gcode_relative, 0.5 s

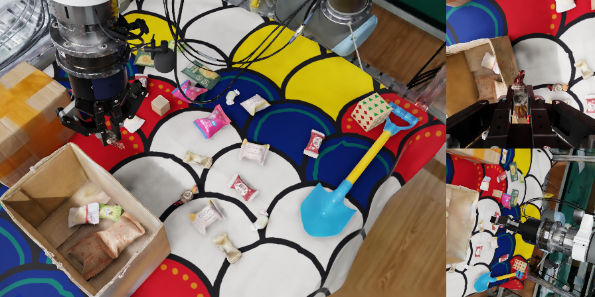R 630 0 215, 14 1 -99, -95 29 -13, 19. Camera 784 327 744, -41 -28 -87, -62 79 4

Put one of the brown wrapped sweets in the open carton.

G91 G1 X55.5 Y7.3 Z-31.0 A0.0 B0.0 C0.0 S22.5
